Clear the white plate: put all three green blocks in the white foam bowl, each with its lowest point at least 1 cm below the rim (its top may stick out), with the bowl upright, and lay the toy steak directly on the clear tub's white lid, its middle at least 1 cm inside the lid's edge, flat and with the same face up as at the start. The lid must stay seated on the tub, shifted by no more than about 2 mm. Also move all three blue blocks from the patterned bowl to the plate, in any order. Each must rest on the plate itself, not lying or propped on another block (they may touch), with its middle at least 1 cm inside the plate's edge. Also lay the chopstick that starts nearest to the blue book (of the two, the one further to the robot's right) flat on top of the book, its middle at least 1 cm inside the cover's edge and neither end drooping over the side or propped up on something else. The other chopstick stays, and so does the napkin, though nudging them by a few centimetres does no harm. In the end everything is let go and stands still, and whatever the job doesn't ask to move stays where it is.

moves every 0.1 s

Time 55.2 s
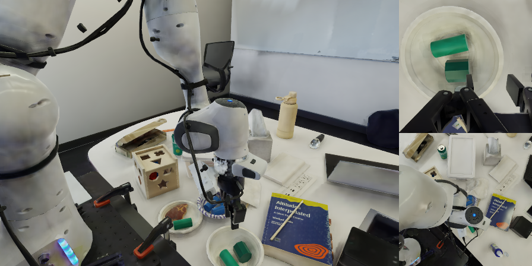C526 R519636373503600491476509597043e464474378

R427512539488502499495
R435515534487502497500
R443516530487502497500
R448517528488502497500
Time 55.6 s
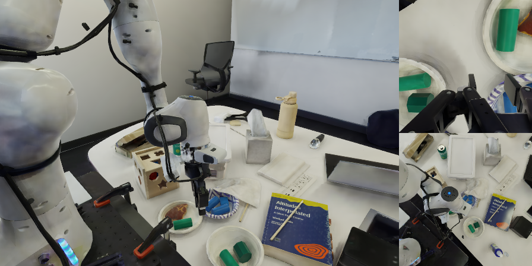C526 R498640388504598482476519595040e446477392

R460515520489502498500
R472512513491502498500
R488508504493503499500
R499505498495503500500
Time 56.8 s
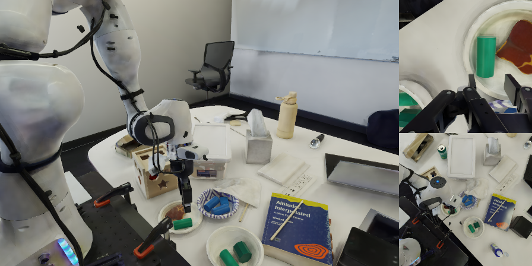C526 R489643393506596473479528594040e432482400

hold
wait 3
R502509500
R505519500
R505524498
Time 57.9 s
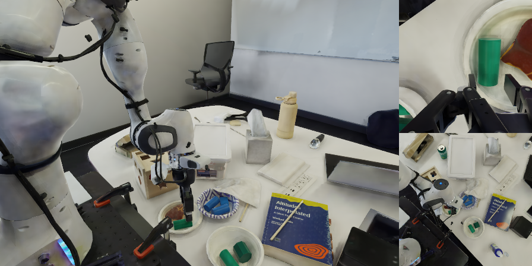C526 R490651391505595471480530593040e437489403

R504521498503498500500
R501516498503498500500
R500512497503498500500
R500507498
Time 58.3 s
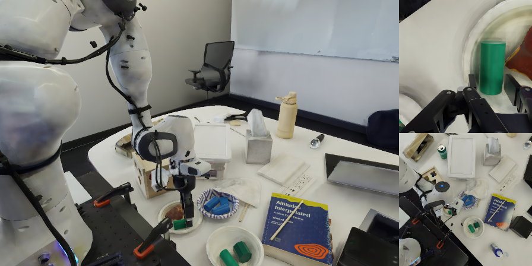C526 R490656389505596471479529593040e440492404

R500503501
R500502502
R501501502
R501501502
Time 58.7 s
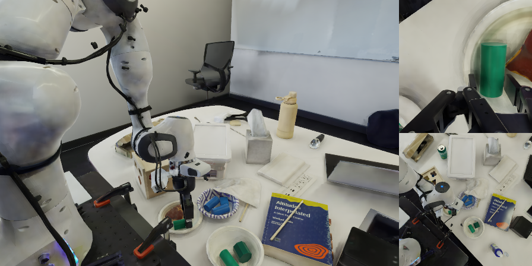C526 R490656389505596471479529593040e441493404

R501501502
hold
hold
hold
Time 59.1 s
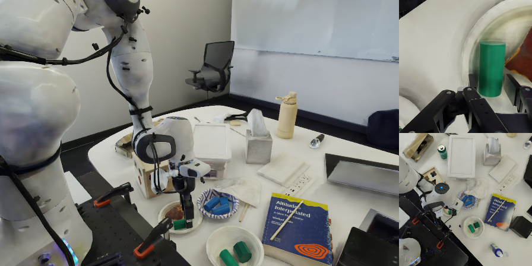C526 R490656389506596473478527594040e442493404

hold
hold
hold
hold
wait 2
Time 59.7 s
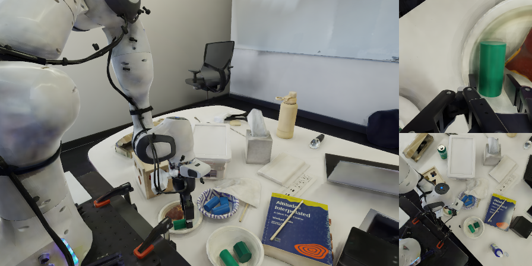C526 R490657389506596473478527594040e443493404

R500499500500500500460
R500499500500500500460
R500499500500500500464
R500499500500500500472
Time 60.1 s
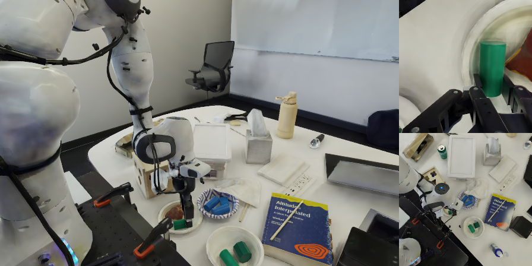C526 R490657389506596473478527594029e442492404

R500499500500500500472
R500499500500500500472
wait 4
R499486504
R497474508
R507459498503497501490
R513449486506494503490
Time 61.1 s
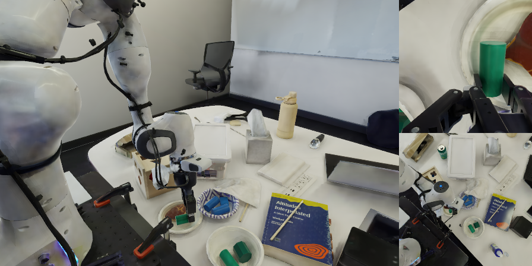C526 R492651391508596475476526594029e441489402

R526446465508493505490
R540447449509492505490
R549451438510492505490
R552456435510492505490
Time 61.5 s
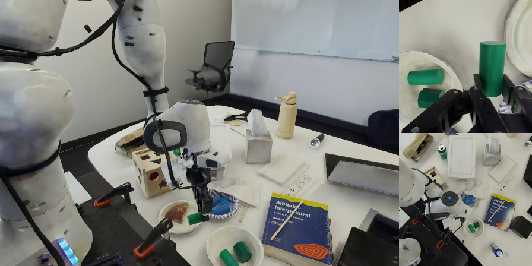C526 R505638377507598482469519593029e453476387

R548471441511491506490
R533483461509491505490
R531495465510490505490
R520501480507491504490
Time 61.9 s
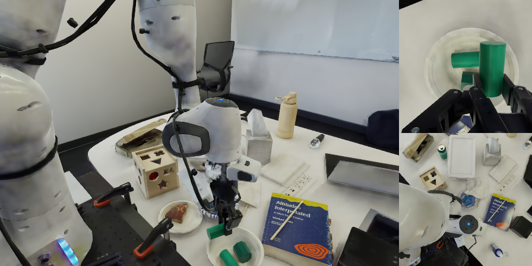C526 R518633361503600492462509592029e468470368

R517519489508491504490
R515533494508490504490
R510540499506492503490
R508544498503495502490
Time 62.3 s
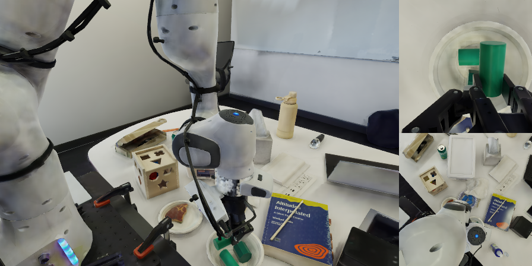C526 R521638358500600499455501589029e478472357

R503541500501497501490
R499536504
R499526505
R501517505
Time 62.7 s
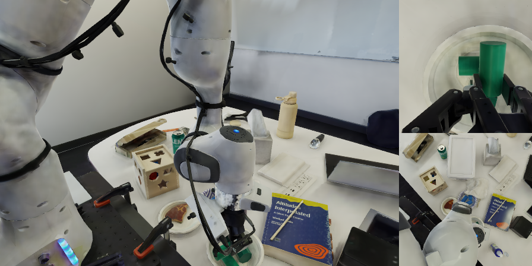C526 R520646357499600500454500589029e485479355

R503511503
R504507503
R503506502
R502506502
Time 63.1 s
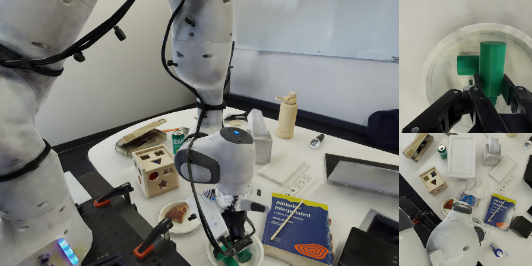C526 R521647358500600500454500589029e486480355

R501506501
R501505500
R501504500
hold
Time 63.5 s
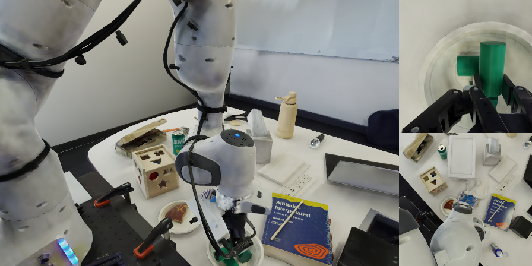C526 R521648358500600500453500588029e487482354

hold
hold
hold
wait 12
R499498500500501500514
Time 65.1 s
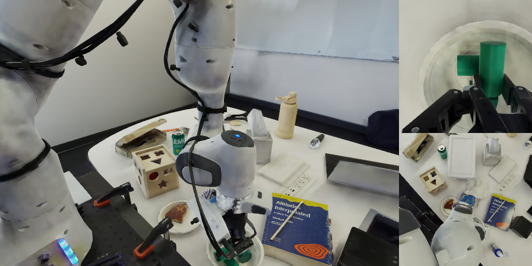C526 R521649358500600500453500588029e488482354

R499498500500500500508
R499498500500500500508
hold
hold
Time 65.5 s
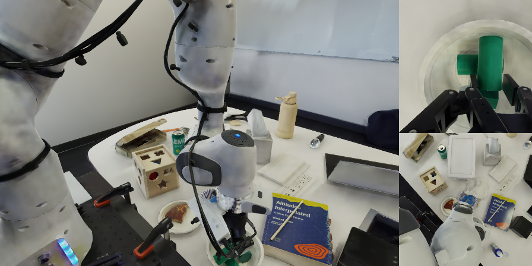C526 R522648358500600500453500588036e487482354

R498499500
R498500499
hold
hold
hold
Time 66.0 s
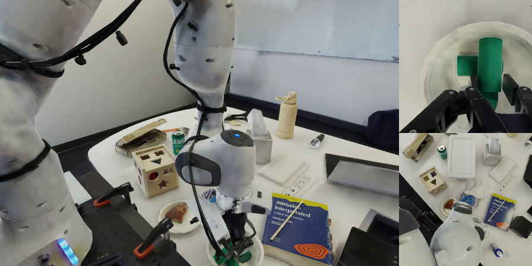C526 R521648358500600500453500588036e487481354

R500486500
R500471500
R493454508501495501500
R484441516502489502500
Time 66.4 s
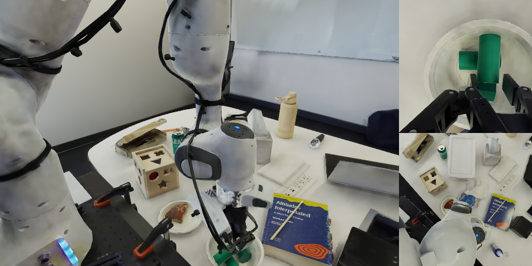C526 R521642359500600500451500587036e482476355

R465452535503486503500
R448468549503485503500
R437488557503486504540
R433503560502486504540
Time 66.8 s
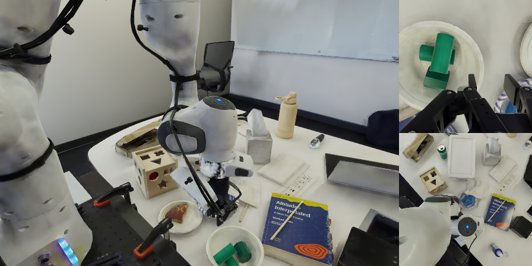C526 R508632373497600503438496578044e470467358

R436512559502488502538
R441517558502489501529
R446524554502489501519
R450531551502488502509
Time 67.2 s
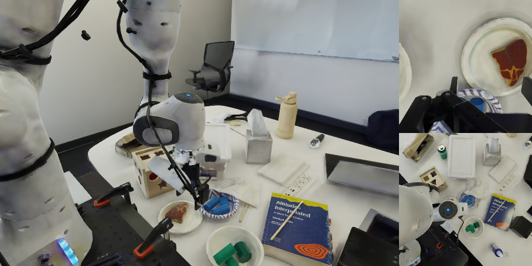C526 R489635391494600506427492568078e468468365

R463536538501489502500
R476539528501489503500
R491532517501493502500
R501524511501496501500
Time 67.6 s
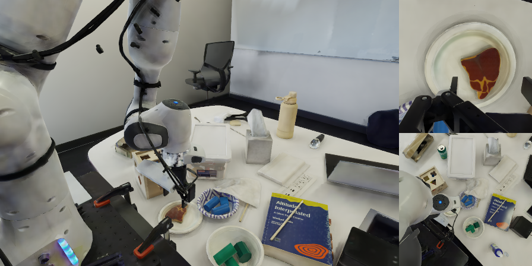C526 R479642399492599505421490561078e472474371

R506517506
R506512505
R506510504
R506509504
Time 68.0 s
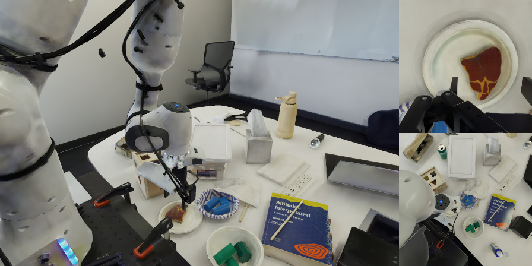C526 R480643399492599506420490560078e473476372

R505508503
R503507502
R501504501
R499502501
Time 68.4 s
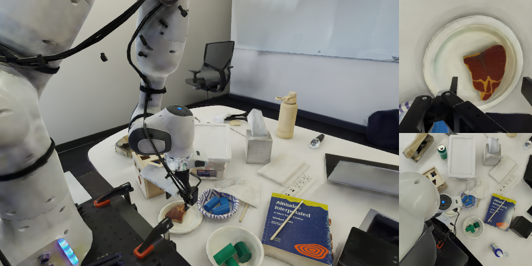C526 R481646400491599506420489559078e476479372

hold
R499498501
R499497500
R500497499
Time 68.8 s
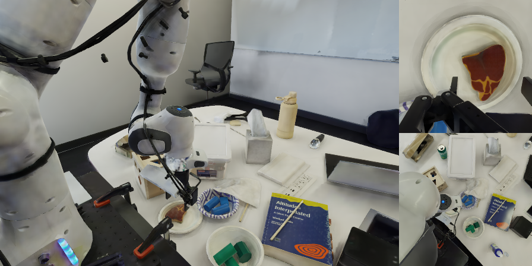C526 R481646400491599506420489559078e476479372

R500497499
R500498499
R500498499
R500497499
R500497500
R500497500
R500498500
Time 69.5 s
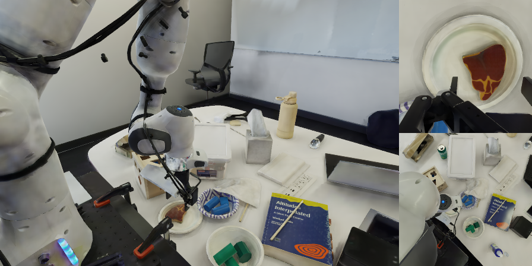C526 R481646400492599506420489559078e476479372

R499498500
R498499499
R498499499
R498499499
R498499499
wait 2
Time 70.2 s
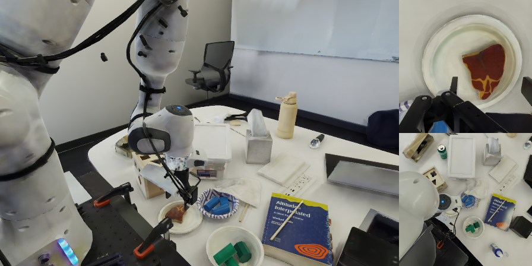C526 R481645400492599506420490559078e475479372

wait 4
R500509500
R499518500
R498524501
R499528502
R502529504
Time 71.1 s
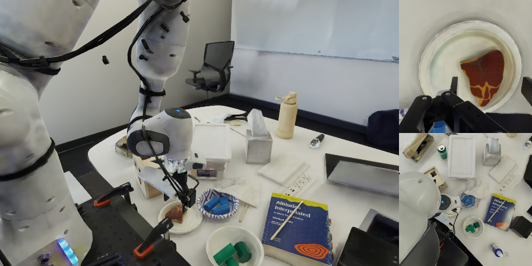C526 R479648399491599505420489559078e477481373

R503529505
R504528505
R504527505
R504526505
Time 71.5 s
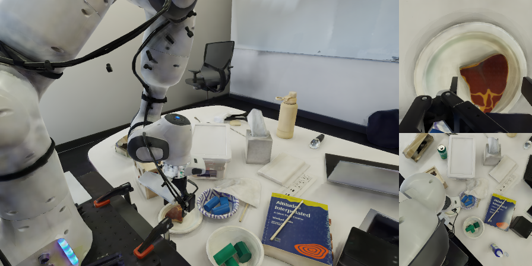C526 R478653400490599505421490560078e480486375

R504526505
R503523503
R502520501
R503516501
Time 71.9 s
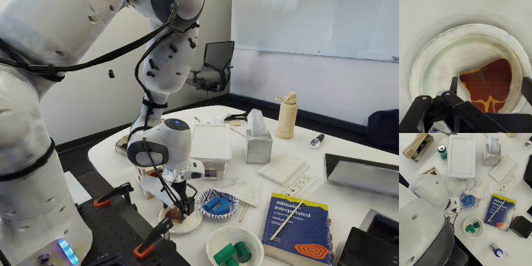C526 R478656399491599504421490560078e482490376

R504513502
R504511504
R505510505
R504510505
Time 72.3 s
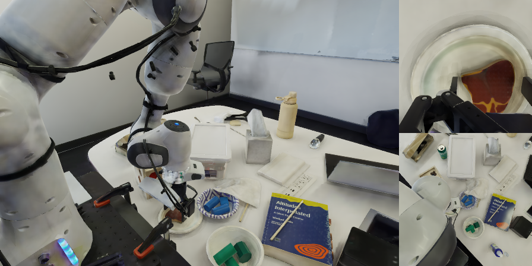C526 R478657399491599505420490559078e483491376

R503509504
R501507503
R500504502
R500501502
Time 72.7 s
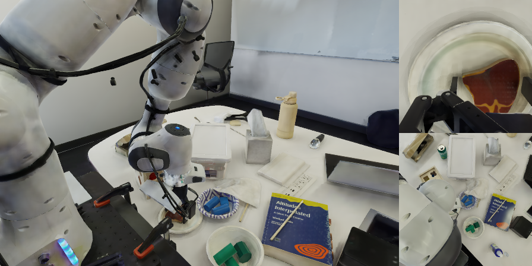C526 R479660400491599506420489559078e485494375

hold
R500498501
hold
R500498499
R500498499
R500498499
R500498499
R500498499
R500498499
R500498499
R500498499
R500498499
R500498499
R499499498
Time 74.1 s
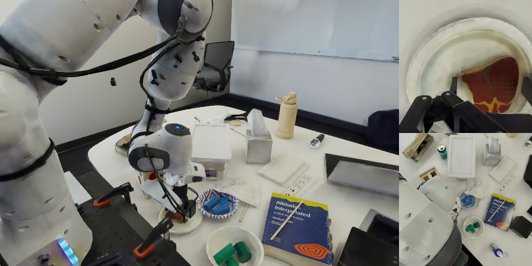C526 R479659401492599507420489559078e485494375

R499499498
R499499498
R499499498
R499500498
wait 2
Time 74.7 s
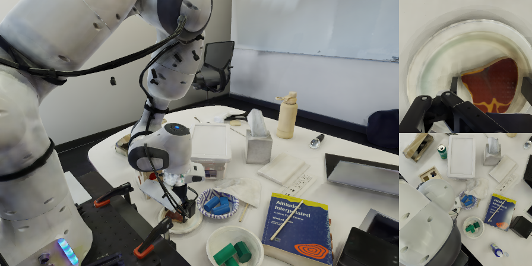C526 R479659400492599506420490559078e485494375

hold
hold
hold
R500500501500500500460
R500500501500500500460
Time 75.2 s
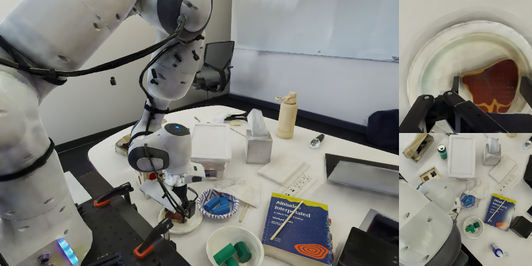C526 R479659400492599506420490559070e485494375

R501500501500500500460
R499501501500500501460
R499501501500500500460
R500501500500500500460
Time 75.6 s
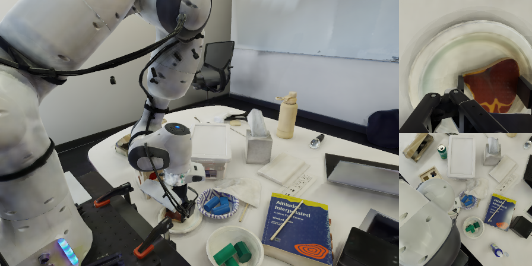C526 R479659400491599506420489559065e484492375

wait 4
R502487497
R503473494
R506453498
R508436503
R514427520
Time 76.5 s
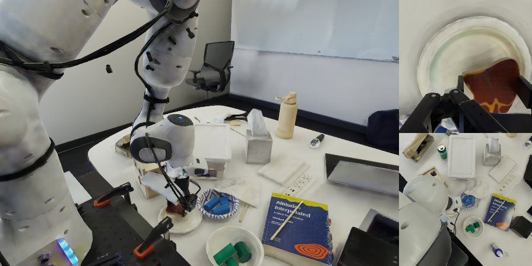C526 R481650401490599506420489559065e478484374

R517425535
R516435543
R512448545
R511462542
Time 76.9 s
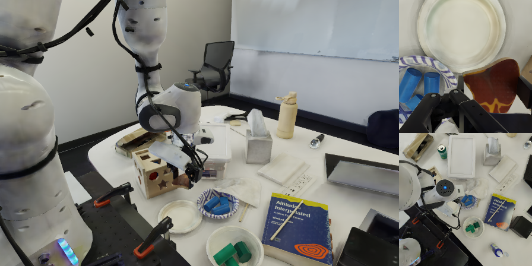C526 R485631414491599507419489558065e458468375

R511478528
R516485526
R520487527
R522486533
